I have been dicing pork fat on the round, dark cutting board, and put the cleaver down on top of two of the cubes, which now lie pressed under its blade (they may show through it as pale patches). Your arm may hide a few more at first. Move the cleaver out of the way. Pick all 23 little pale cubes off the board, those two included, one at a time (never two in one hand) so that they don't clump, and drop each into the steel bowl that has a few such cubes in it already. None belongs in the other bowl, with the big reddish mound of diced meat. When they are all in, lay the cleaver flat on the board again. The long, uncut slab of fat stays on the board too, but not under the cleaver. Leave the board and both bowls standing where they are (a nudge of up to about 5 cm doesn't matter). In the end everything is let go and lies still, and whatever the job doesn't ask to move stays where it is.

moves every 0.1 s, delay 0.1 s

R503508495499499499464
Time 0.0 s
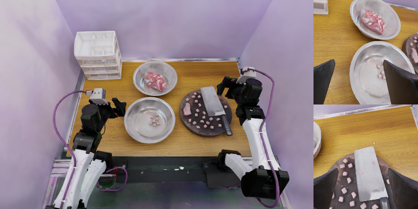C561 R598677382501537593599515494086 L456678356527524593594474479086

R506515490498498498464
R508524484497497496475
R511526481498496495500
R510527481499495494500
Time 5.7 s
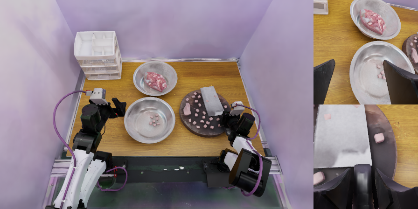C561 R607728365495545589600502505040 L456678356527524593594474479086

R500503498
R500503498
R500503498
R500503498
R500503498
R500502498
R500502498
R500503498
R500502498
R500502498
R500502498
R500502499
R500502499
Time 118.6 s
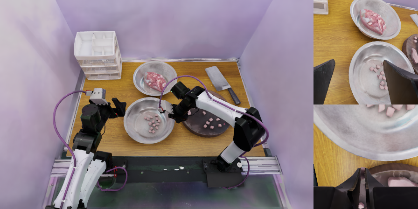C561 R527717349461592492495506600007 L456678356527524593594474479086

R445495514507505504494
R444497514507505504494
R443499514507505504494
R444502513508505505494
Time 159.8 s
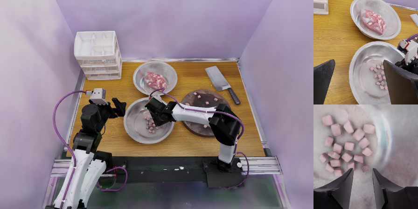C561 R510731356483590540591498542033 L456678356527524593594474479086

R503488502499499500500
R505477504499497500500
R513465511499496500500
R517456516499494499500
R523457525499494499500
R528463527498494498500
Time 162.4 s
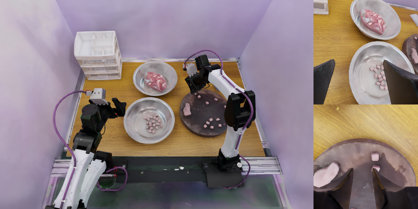C561 R562718403478592532578497562033 L456678356527524593594474479086

R507520512498494503500
R507521514498496503500
R507521514499497503500
R505521511499497503500
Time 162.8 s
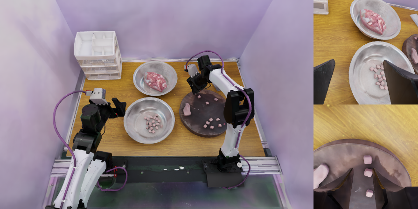C561 R565723405478593530576497564033 L456678356527524593594474479086

R501519509499497503500
R499520506499497503500
R500523503497498503500
R500526500496498502500
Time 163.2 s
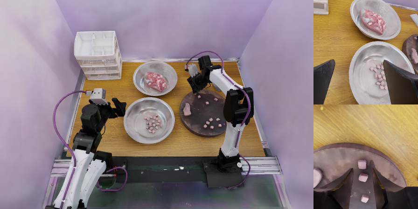C561 R565724408477592533576496565033 L456678356527524593594474479086

R500527499496498502500
R501526499496498502500
R501522499496498502500
R500519500496498502500
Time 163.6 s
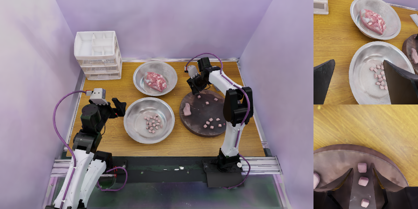C561 R565727407477592533576496565033 L456678356527524593594474479086

R500517500496498502500
R501516499496498502500
R501516499496498502500
R501516499496498502500
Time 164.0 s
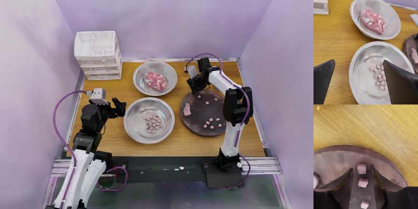C561 R565728408477592533576496565033 L456678356527524593594474479086

R501514499496499502500
R501509499497499502500
R500502500
R500502500
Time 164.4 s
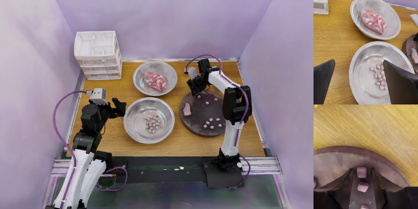C561 R565731408475592530575499566033 L456678356527524593594474479086

R500502500
R500503499
R500502500
R500502500
R500502500
R500502499499500500467
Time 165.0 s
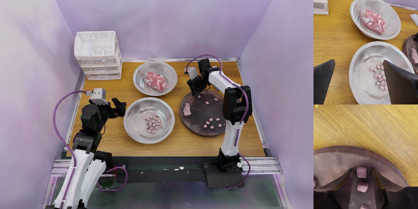C561 R565731408474592530575499566033 L456678356527524593594474479086

R500502499499500500467
R499502498499500500479
R498502497499500500492
R498502497499500500492
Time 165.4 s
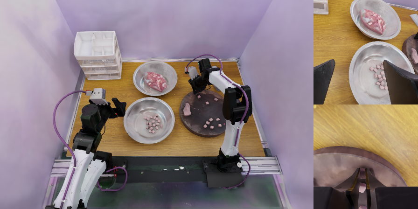C561 R566731408474592530575499566009 L456678356527524593594474479086

R498502497499500500492
R498494496
R497485496
R493471493
R489456491
R482446491
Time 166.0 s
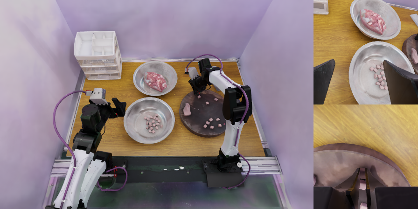C561 R566730407475593527575501567008 L456678356527524593594474479086

R476442489504501501493
R473442484504502501493
R472441482506503501493
R471441483507503501493
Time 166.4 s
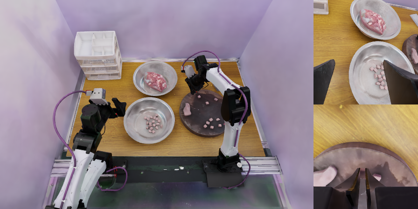C561 R559724403474594523573503568008 L456678356527524593594474479086

R471444482508504501493
R470449482508504500493
R470453481508505500493
R469457481508505500493
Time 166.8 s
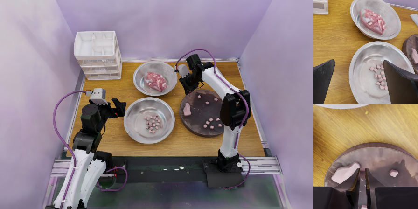C561 R548715396473594523572504569008 L456678356527524593594474479086

R468459481508505501493
R468461482508505502493
R467463482509506502493
R467465483509506502493
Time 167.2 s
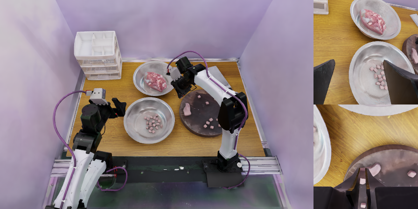C561 R536712388474594522572504570008 L456678356527524593594474479086

R467467482510506503493
R467470483510506503493
R467472484510506504493
R467477486510506504493
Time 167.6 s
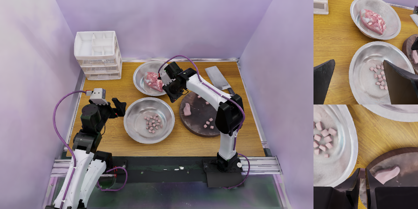C561 R525711380475594522572503570008 L456678356527524593594474479086

R466481487510506504493
R466487488510506504493
R466493488509506504493
R467502489509506504493
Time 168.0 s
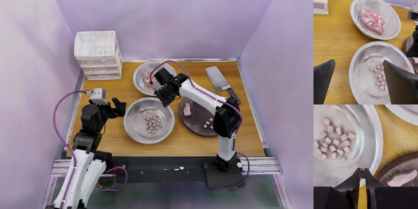C561 R514711373474594524571502570008 L456678356527524593594474479086

R469510489507506503493
R472518491507506502493
R472522493507506503493
R481512499507506503493
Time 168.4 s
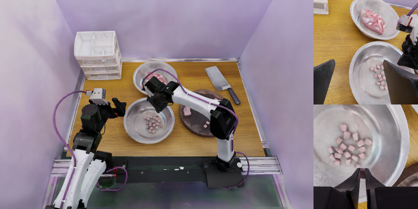C561 R505717366474593525571501570008 L456678356527524593594474479086

R483510503507506504493
R485508506508506504493
R486510505508505504493
R489507503507504503493
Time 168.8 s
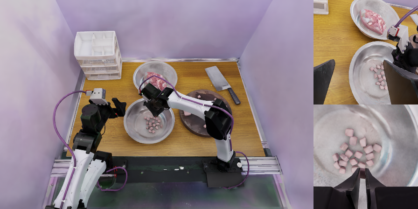C561 R501723364474593527573501569008 L456678356527524593594474479086

R490505504506504503493
R491502507507504504493
R493502508507504503493
R494503506507504503493
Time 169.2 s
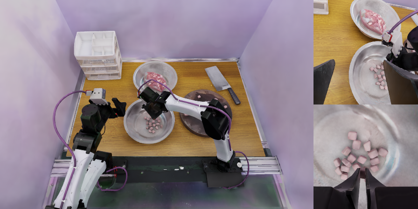C561 R499728363474593527573501568008 L456678356527524593594474479086

R494502506506503502493
R494501505506503503493
R494500506506503503493
R494499506506503503493
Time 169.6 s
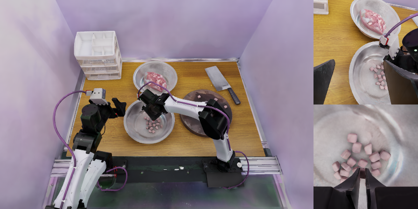C561 R499732362474593527573501568008 L456678356527524593594474479086

R494497506506503502493
R495494506506503502493
R496492506506503502493
R496491506506503503493
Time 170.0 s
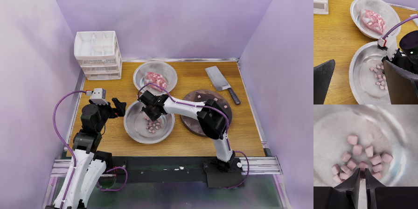C561 R498733362474593527573501568008 L456678356527524593594474479086

R497490506506504503493
R497490506506504502493
R497490505505503502493
R497489505505502502493
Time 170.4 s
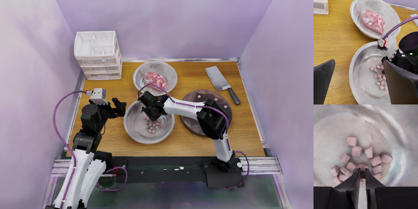C561 R498734363474592529574499567008 L456678356527524593594474479086

R498489504503501503493
R499490503502501502493
R500491501
R500493501
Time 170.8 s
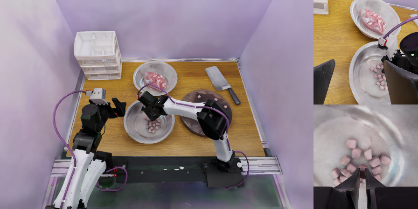C561 R498733364474591532575498566008 L456678356527524593594474479086

R500496500
hold
hold
hold
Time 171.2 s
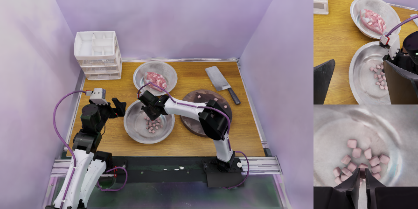C561 R497731364473590533575499566008 L456678356527524593594474479086

R501501500500500500527
R500501500500499500527
R501501500500499500523
hold
hold
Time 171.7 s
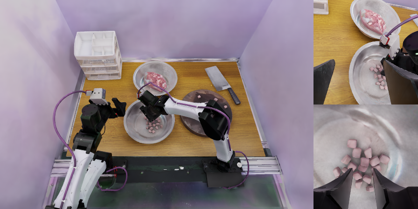C561 R497731364473590533575498566035 L456678356527524593594474479086

hold
hold
R505488503500501500500
R510476506500503500500
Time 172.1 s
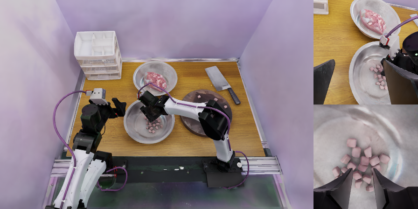C561 R498731363473590533575498566035 L456678356527524593594474479086

R520466511499505500500
R529459516499507499500
R535461522499508500500
R538465522499507499500
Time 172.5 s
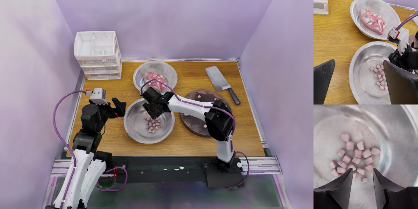C561 R503724366474590535578498562035 L456678356527524593594474479086

R539474519498506499500
R539481517497504498500
R540486517497504498500
R541489517496504498500
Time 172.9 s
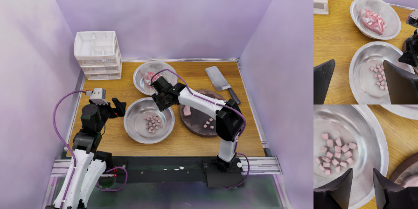C561 R514716372476590537583499556035 L456678356527524593594474479086

R542493517496504498500
R543497516496503498500
R543501515496503498500
R543505514496503498500
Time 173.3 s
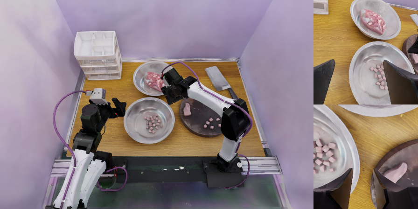C561 R528712381480590539587499549035 L456678356527524593594474479086

R543508513495503498500
R542509513495503498500
R541510514495503498500
R541511514496503498500
